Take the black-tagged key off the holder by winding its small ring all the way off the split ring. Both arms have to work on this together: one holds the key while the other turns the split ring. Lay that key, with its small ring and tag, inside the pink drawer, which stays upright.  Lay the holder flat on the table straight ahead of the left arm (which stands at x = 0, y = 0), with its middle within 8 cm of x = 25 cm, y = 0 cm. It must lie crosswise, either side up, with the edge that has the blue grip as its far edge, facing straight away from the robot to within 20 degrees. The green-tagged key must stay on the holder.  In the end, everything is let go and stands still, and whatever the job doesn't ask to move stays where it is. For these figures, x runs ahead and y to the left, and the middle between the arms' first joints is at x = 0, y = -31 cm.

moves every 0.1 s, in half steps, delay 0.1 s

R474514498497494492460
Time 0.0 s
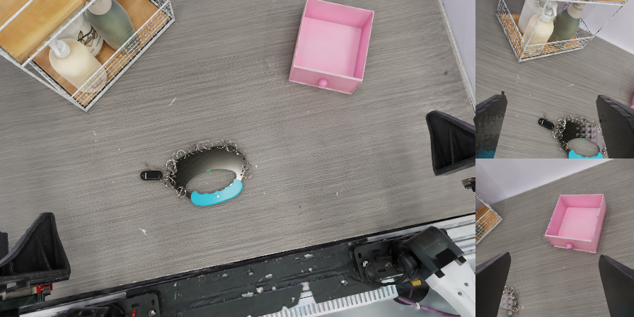C580 R571601281485515598593536509085 L430608248476514596585456528085

R448528496495488484460
R448532496495488482460
R454542505492498478463
R467544510494506476468
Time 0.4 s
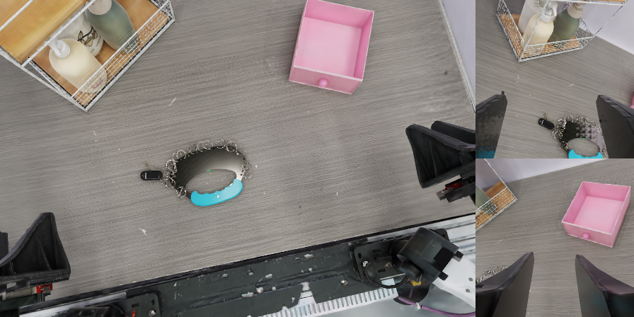C580 R561604278472518594592531522034 L430608248476514596585456528085

R472532508497506482484
R460536505497500480500
R456534505497500482500
R462526505497500486500
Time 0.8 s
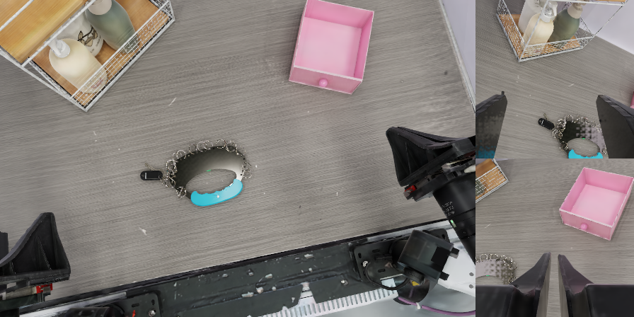C580 R554610278471525592595520525010 L430608248476514596585456528085

R448530502497496484500
R444530504497496484500
R454522503499498490500
R444526502497494488500
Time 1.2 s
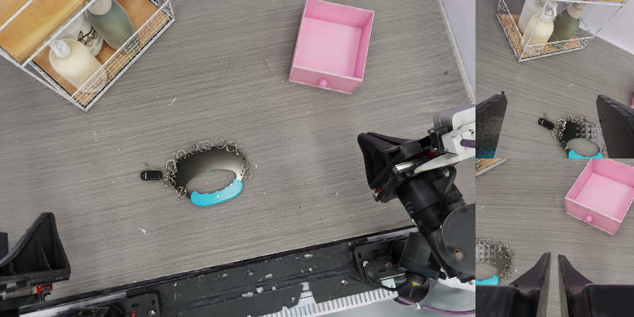C580 R545616278468532589595509531010 L430608248476514596585456528085

R442526502497492488500
R452518501499494492500
R442520500499490490500
R434520497497488488500
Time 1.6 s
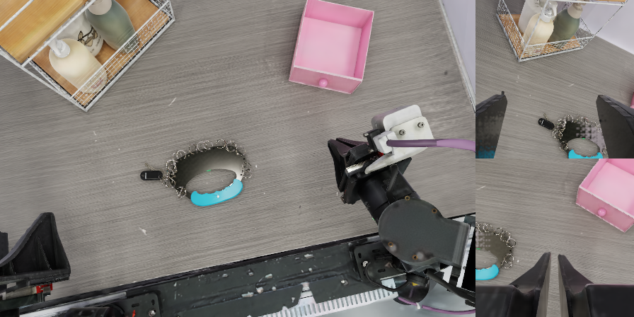C580 R537623277467539586593501536010 L430608248476514596585456528085

R444510498499490492500
R436510497497486490500
R430504497499484490500
R436492499500486496500
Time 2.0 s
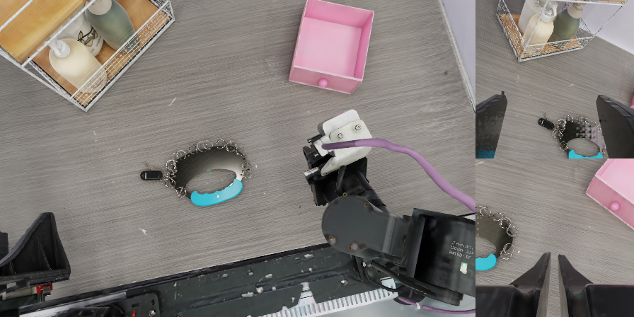C580 R529630277467547582590491542010 L430608248476514596585456528085

R427502495499484492500
R425506495497482490500
R434498497498484494500
R425504495497482492500
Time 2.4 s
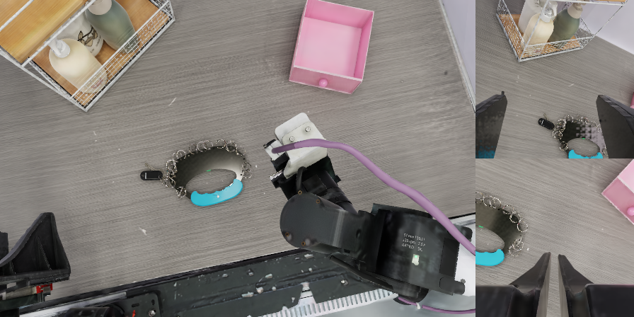C580 R519635276465552578586484549010 L430608248476514596585456528085

R423508493497482490500
R431500495497484492500
R425508495497482490500
R423510495497482488500
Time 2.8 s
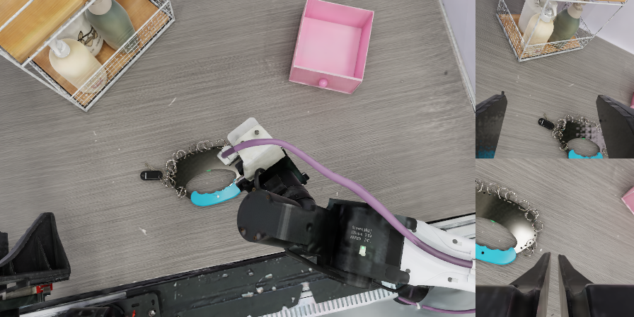C580 R510640275464559573580479557010 L430608248476514596585456528085

R433502495497484492500
R427510493497482488500
R427514491495482484500
R435506495497484488500
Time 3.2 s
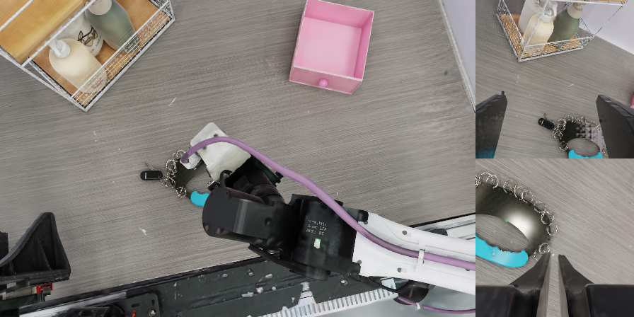C580 R500645275463564568573474563010 L430608248476514596585456528085

R433518491495482484500
R439526486495480480500
R447514490495484484500
R441524486495482482500
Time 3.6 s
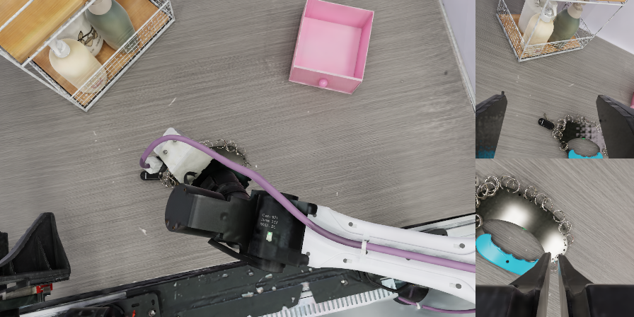C580 R490649274464569563565470570010 L430608248476514596585456528085

R445530482494480478500
R453518485495484482500
R451530481495482480500
R452536479494482476500
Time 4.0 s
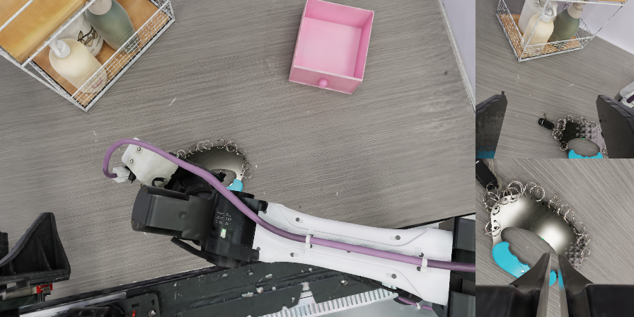C580 R481655272465574558556467576010 L430608248476514596585456528085

R461522483495486482500
R461528481495484480500
R470528478495484480500
R467524480495484482500
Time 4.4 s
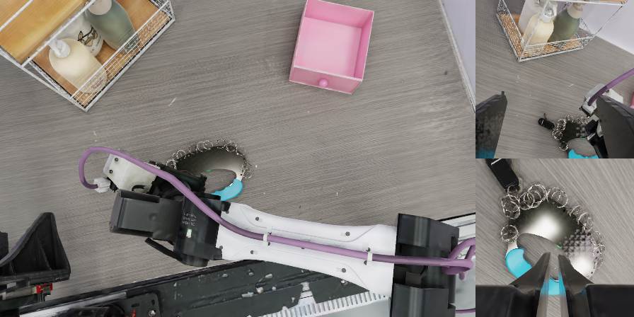C580 R474662270469579553547465581010 L430608248476514596585456528085

R475518484497488486500
R485516485497490486500
R487510487497492488500
R481506489497492490500
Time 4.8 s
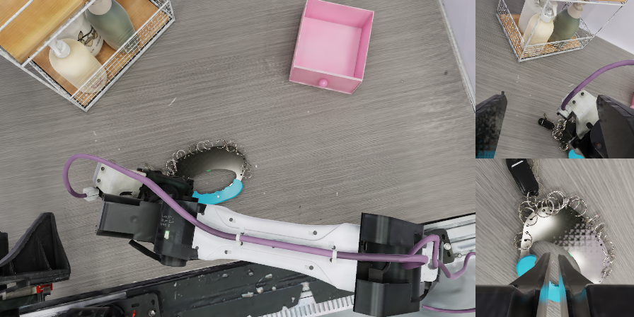C580 R470666268471582549540464584010 L430608248476514596585456528085

R483508489497492492500
R487508487499492490500
R491508489499494490500
R489504489499494492500
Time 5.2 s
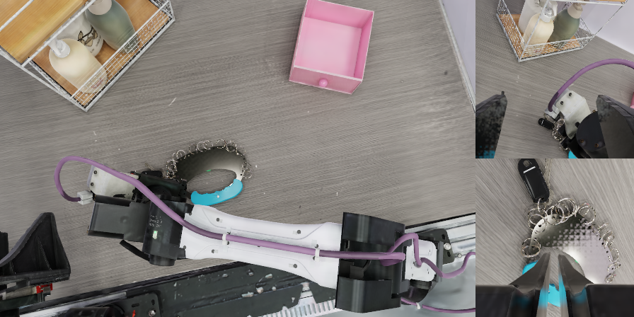C580 R467669267473584547536464586010 L430608248476514596585456528085

R489504489499494492500
R493500492500494494500
R496496494
R500494494
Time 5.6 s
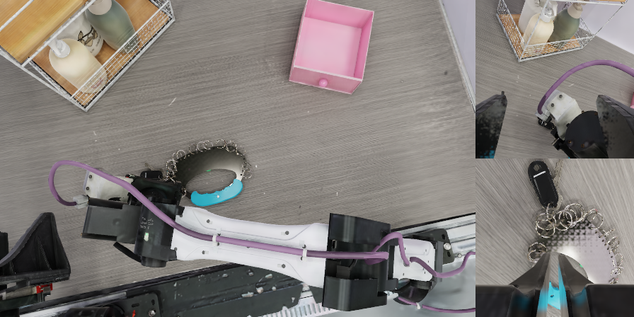C580 R466671266474585546533463587010 L430608248476515596585456528085

R500492496
R500492496
R500492496
R498492496
R498494498
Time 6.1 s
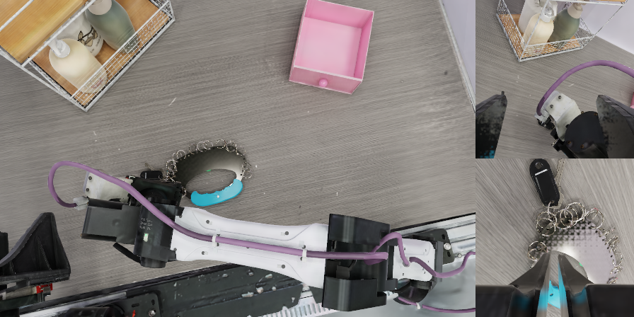C580 R466670266474585546532463587010 L430608248476515596585456528085

hold
hold
hold
hold
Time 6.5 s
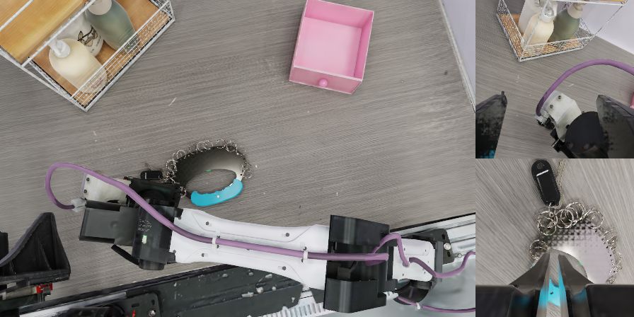C580 R465670266474585545532463587010 L430608248476515596585456528085

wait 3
R494510506
R491522511500498500500
R487530513
R483530513
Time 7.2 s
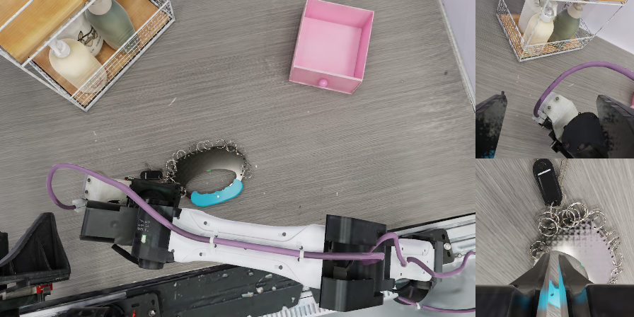C580 R466672266475586545530463588010 L430608248476515596585456528085

R481522513500496504500
R483510511500498506500
R483506513499498508500
R483506515499498508500
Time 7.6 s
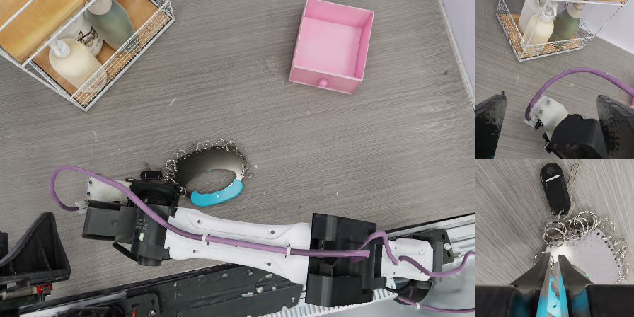C580 R464676266475586545528462588010 L430608248476515596585456528085

R485512515498498506500
R487518515
R489518511
R491512509
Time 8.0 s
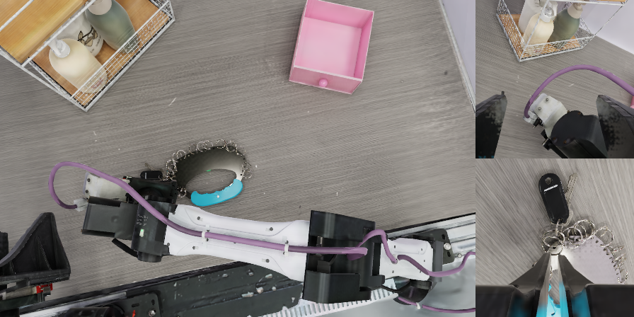C580 R463677267474586545527462588010 L430608248476515596585456528085

R491504509
R491498509498500506500
R491496509498500506500
R491496509498500506500
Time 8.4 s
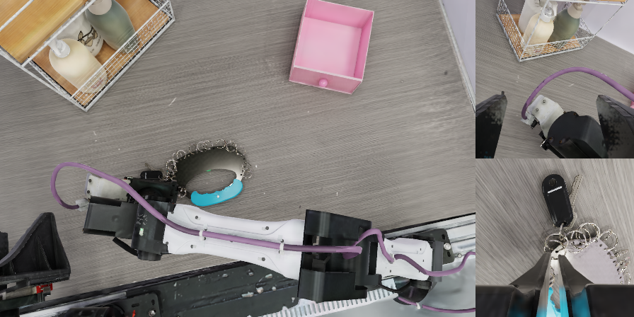C580 R463679267474586544527462589010 L430608248476515596585456528085

R492496507
R494498504
hold
hold
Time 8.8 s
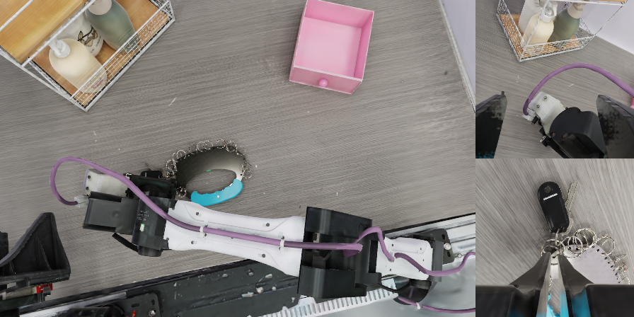C580 R462679269473586544528463589010 L430608248476515596585456528085

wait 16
R502502502
R500506504
R498510506
R497514510
R497516512500502500500
R495520514
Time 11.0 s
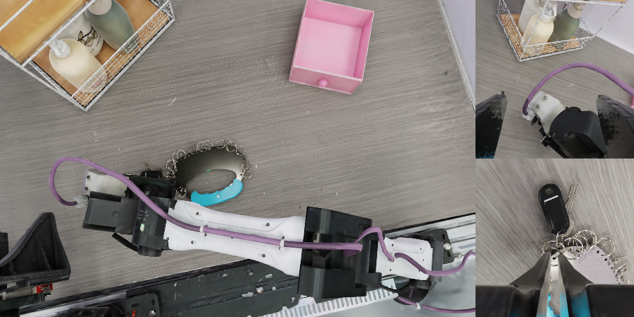C580 R462679269472585544527463589010 L430608248476515596585456528085

R493522515
R493526515
R493526513
R493522511
